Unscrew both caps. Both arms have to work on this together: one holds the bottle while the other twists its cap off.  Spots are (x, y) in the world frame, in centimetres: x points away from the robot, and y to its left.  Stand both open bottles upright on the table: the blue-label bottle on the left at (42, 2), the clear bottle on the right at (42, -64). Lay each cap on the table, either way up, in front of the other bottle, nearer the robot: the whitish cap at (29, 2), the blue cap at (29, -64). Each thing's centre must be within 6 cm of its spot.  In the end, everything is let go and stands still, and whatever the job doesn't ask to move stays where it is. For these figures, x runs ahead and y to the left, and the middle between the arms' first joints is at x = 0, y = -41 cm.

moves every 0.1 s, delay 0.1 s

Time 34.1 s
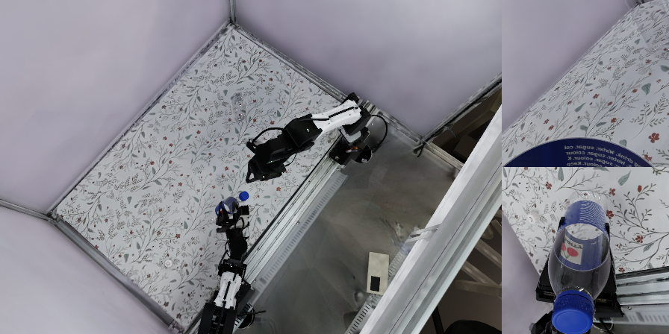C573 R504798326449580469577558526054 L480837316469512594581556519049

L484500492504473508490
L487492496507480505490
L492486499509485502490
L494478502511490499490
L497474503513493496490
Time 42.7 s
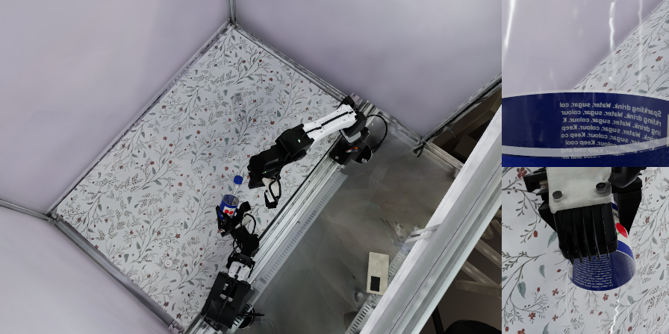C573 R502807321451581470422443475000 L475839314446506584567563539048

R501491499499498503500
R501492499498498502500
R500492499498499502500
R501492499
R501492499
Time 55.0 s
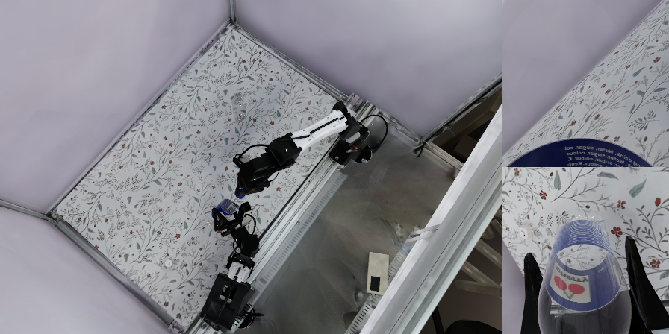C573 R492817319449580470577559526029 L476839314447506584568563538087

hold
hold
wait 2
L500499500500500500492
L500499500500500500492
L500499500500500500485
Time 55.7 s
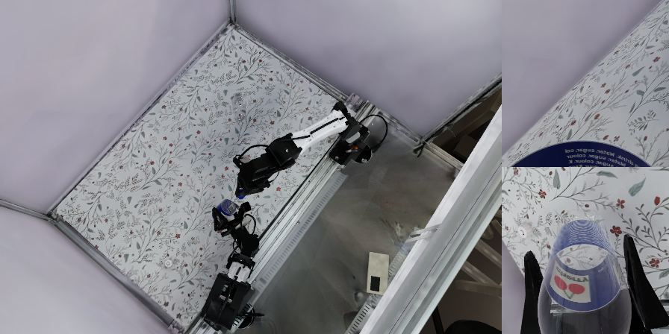C573 R492817319449580469577559526029 L476839314447506584568563538080

L500499500500499500485
L500499500500500500485
L500499501500500500485
L500499500500500500485
L500499500500500500485
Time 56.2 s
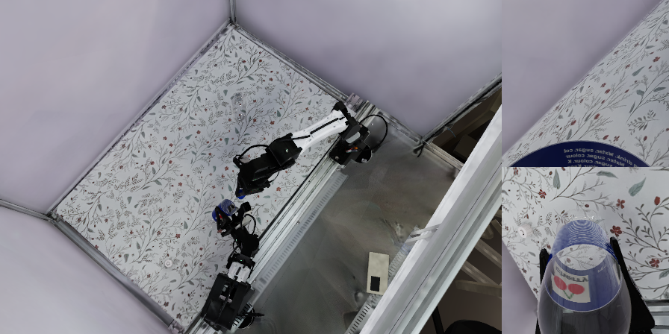C573 R492817319449580469577559526029 L476839314447506584568563538053

L500499500500500500485
L500499500500499500485
L500499500500499500492
L500499500500500500492
R501500501508487504490 L500499500500500500492
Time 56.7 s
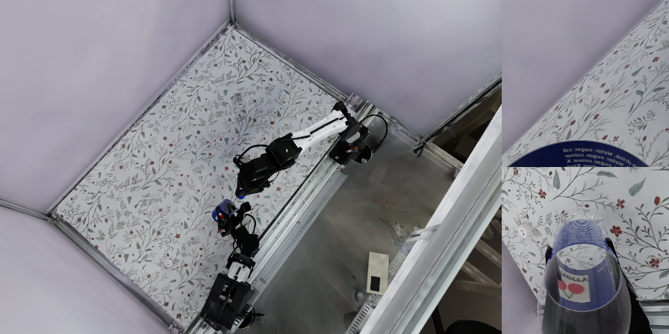C573 R492817319449580469577559526029 L476839314447506584568563538050

R501500501516475510490
R501499501526460516490
R501500501533450520490
R501500501537444522490
R501499501540440524490
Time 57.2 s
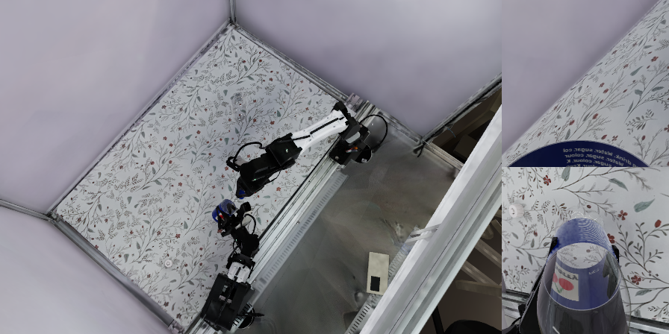C573 R492817319448580469550557565029 L476839314447507585568563537050

R501499501541438525490
R501499502542437525490
R502498502542436526490
R502497502542436526490 L500498500
R502496502542436526490 L499497500
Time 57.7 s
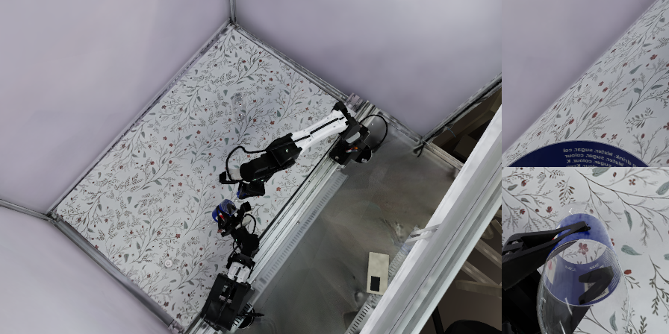C573 R492817318449580469476522595029 L476840314447508584568564537050

R502495503542436526490 L500497501
R502495503542436526490 L500496501
R501495503542436527490 L501495501503500499490
R503495503542436526490 L502495502503501499490
R504496504542437525490 L502495502503501499490
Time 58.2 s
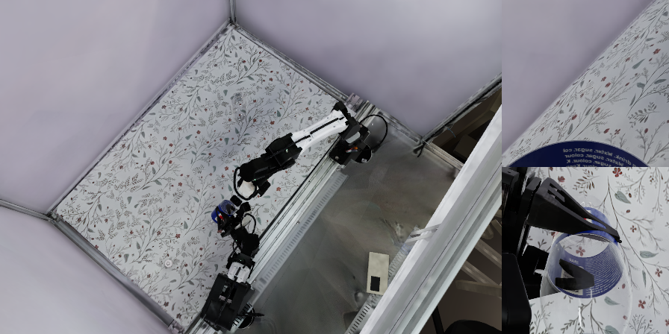C573 R493817317449580468420470551029 L475840314445508583566565537050

R509493507539442522490 L502495502503501499490
R513490511536447519490 L503495502503501499490
R519478514528459515490 L503495502503501499490
R523467518521469511490 L503496502503501498490
R524462518513481508490 L501498501
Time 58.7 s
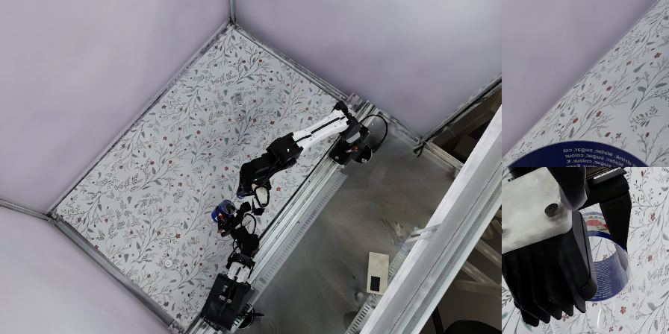C573 R496815317450580467419444486029 L476839314447506584567564537049

R523461518508489506490
R517469515504494504490 L498505499
R509474510501497505490 L498509499495499502490
R504480507500498504490 L498509499495499502490
R503483506500499504490 L499509500495499502490
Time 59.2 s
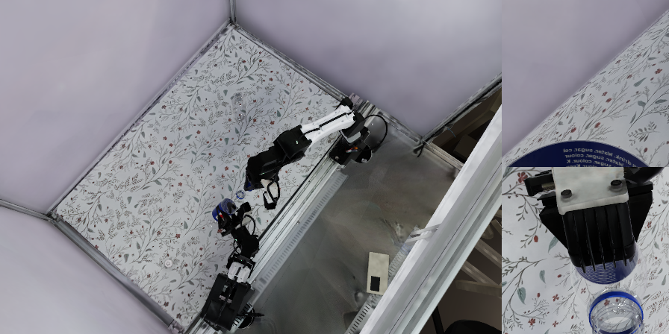C573 R501809320452582469421444474029 L476836315447504585569560541049

R502482506499499504490 L499508500495499502490
R501482505499500505490 L499507500496500502490
R501482505498500505490 L499504500
R500484504498500504490 L500502500
R499490502
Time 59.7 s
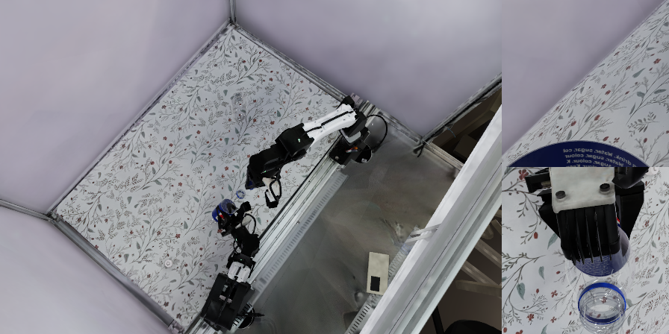C573 R502806322450581468423442474029 L476839314446506584568563539049

R497498500
R498505498
R499506498
R499506498
R499506498
R499506498
R499506498
R499505498
R499505498
R499505498
R499508503501502498490 L497500502502502497490
R500511508501503497490 L494499505504503495490
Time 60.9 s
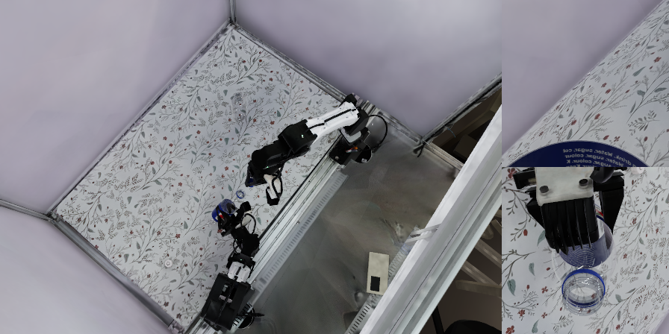C573 R502804322449579468424440474029 L475839315446506584568563538049

R504520520503507495490 L479499506507502491490
R507528532504510492490 L468499507509501487490
R512534548504514491490 L446501505511497484490
R516529558504516491490 L434502504513495482490
R519529566504518491490 L426503502514494481490
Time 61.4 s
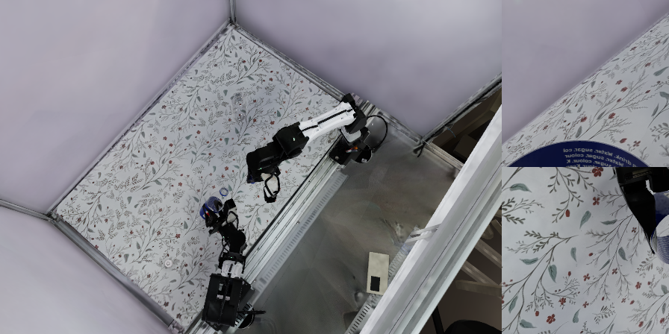C573 R504818331458588477415453476029 L460838317441507581570554547049

R518530567504519491490 L425503501515494481490
R518537567504519489490 L428497497518495482490
R518542567504519488490 L429491496521496483490
R518543566504519488490 L429488488522496485490
R519543566503518487490 L429487481522495486490
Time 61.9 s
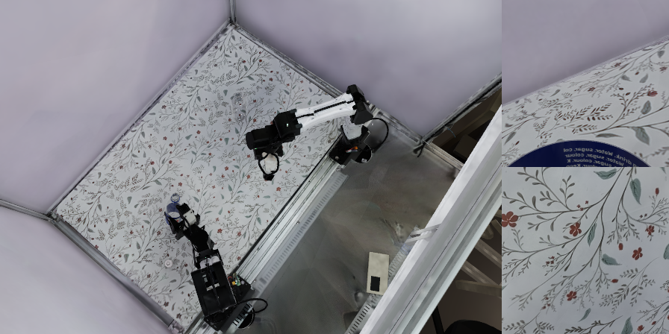C573 R511838360474596493404474497029 L422844310427512567567530568049

R518542565502518488490 L429485475522494489490
R517542565502518488490 L430484473522494492490
R516546560501516488490 L438489476520495495490
R515551554500514488490 L446493480517496497490
R514554543500511488490 L463499489514498498490
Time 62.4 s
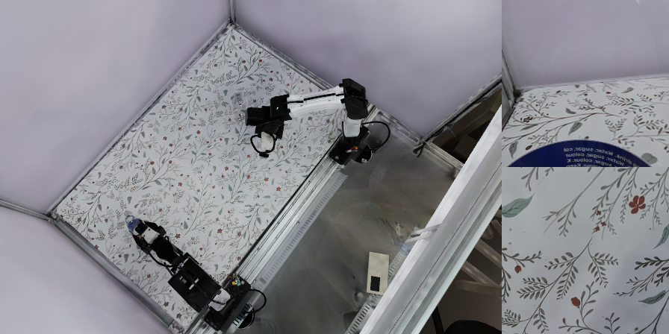C573 R516854386489599500403489522029 L392845295418511555556509582049

R514552534499508489490 L474501495511499500490
R512543519499504492490 L488503501509501501490
R511536510499502494490 L494503504507502501490
R510527503499500496490 L498503504505502500490
R509520500499500496490 L499505504503501499490
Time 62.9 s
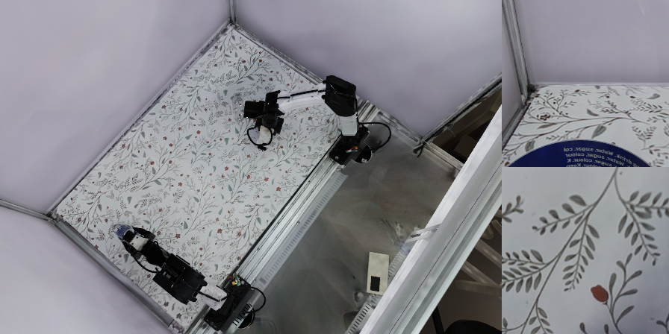C573 R520870395498600500405499530029 L386848293417507555555503584049

R509514500500500497490 L500505504502501498490
R509510500500500497490 L500505503501501498490
R511508499499500496490 L500505503501501497490
R511506499499500496490 L500505503501501497490
R511505499499500496490 L500505503501501497490
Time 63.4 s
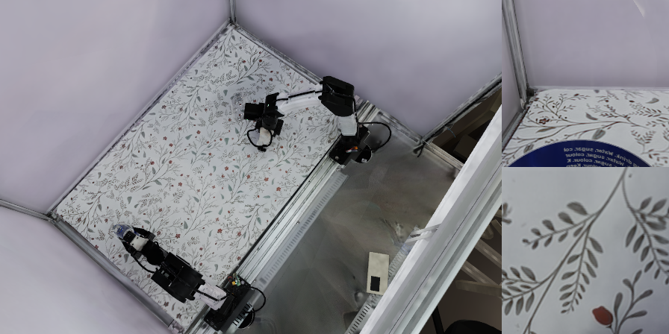C573 R519873395498600500405498530029 L385848293417506555555502584049

R511505499499500496490 L500505503501501497490
R511505499499500496490 L500505503501501497490
R510505499499500496490 L500504503
R507503500500500497490 L501505503
R505502500 L501505502
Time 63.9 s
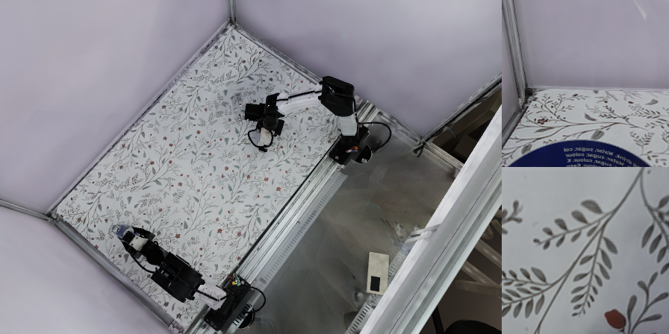C573 R521874395499600500405499530029 L385848293417506555555500584049

R503501500 L501504502
R503500500 L501504502
L501504501
L501504501
L501504500
L502504501
L501504500
L501504500
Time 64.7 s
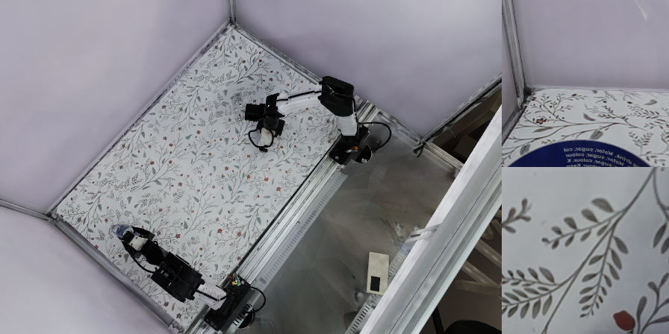C573 R521874395500600499405501530029 L385848294417506555555500583049

L501504499
L501504500
L501504500
R500500500500500500532 L501504500499500498540
R501500500500500499532 L501505500498500498540
R504498499500500498524 L503503497498500498539
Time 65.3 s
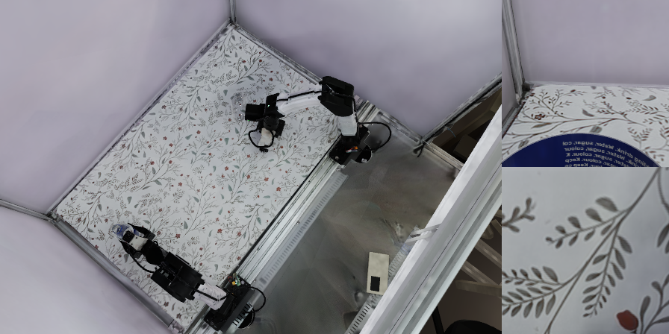C573 R522874395501600499405501530059 L386853294418512556556500583087

R508495499499500496500 L504490495501499502511
R509485499499500496500 L513480489501499503507
R509475499499500495500 L520473484500499502500
R502459500500500499500 L528452479502498505500
R494443501 L531436477505498509500
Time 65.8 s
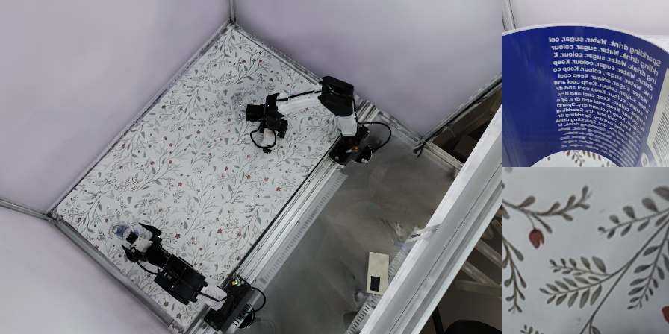C573 R526872395509600498405510530059 L392856290420524555557499582097

R488438502501500506500 L529432478507498511500
R488437502501500508500 L526439478507498511500
R491450502501500507500 L518453484506498510500
R494462501501500505500 L513465488504498508500
R496474501500500504500 L506478493503498506500
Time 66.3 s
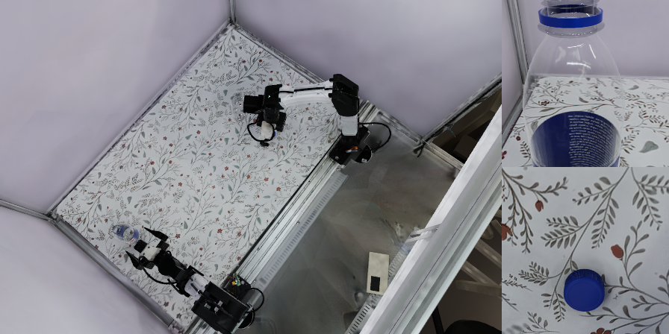C573 R522855395504600499405504530059 L402836284418513557557499582097

R496480501500500504500 L503483494503498506500
R495484501501500505500 L501484495503498506500
R494484501501500505500 L501482495504498507500
R493485501501500506500 L500479496504498508500
R492485502501500506500 L500477497505498509500
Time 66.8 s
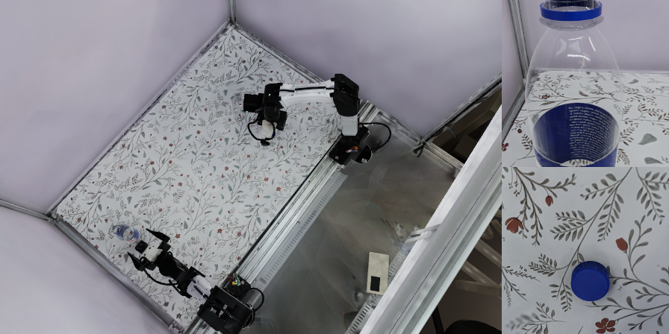C573 R523854395506600499405506530059 L403838283419516556557499582097

R493486502501500506500 L500477497505498508500
R494489501500500504500 L499479497504498508500
R497494501 L498483497504498507500
L498489498502498505500
R501503500 L498496498
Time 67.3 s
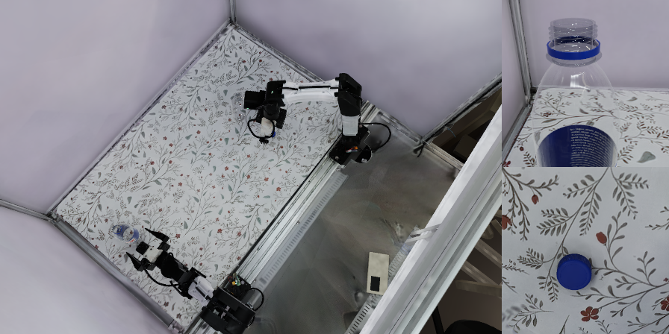C573 R521850396500600500405500530059 L403832283418507556557500582097

R501503500
R501503499 L499503499
R500503499 L499504500
R501503499 L500505501
R501503499 L500505500
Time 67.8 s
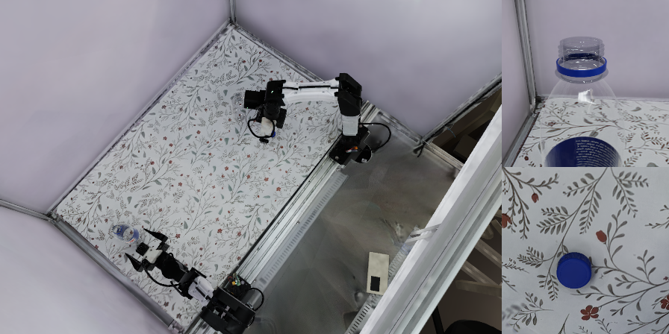C573 R521850396500600499404500530059 L402831282417506555555500583097

R500503499 L500504501
R500503499 L500504501
R500503499 L500503501
R501503499 L500503501
R500503499 L500502500
R500503499 L500502500
R500503500 L500502500
R501502500
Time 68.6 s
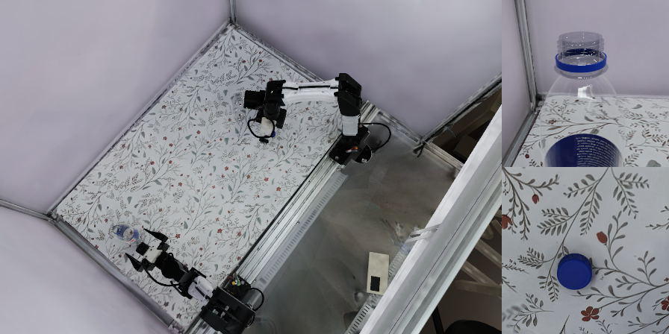C573 R521850395501600499404501530059 L402832282417507555555500583097

hold
hold
hold
hold
hold
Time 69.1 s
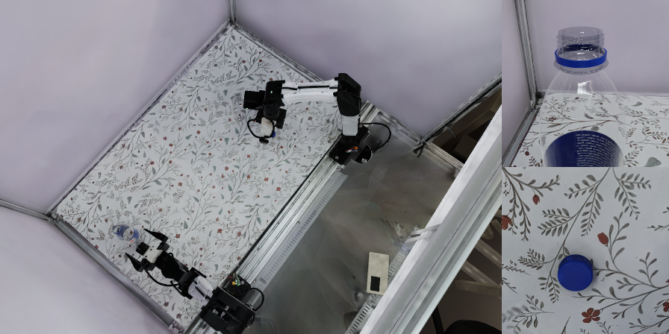C573 R521850395501600499405501530059 L402832282417507555555500583097

hold
hold
hold
hold
hold
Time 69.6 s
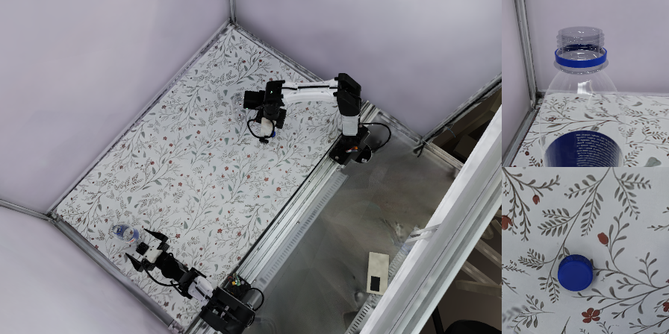C573 R521850395501600499405501530059 L402832282417507555555500583097

done
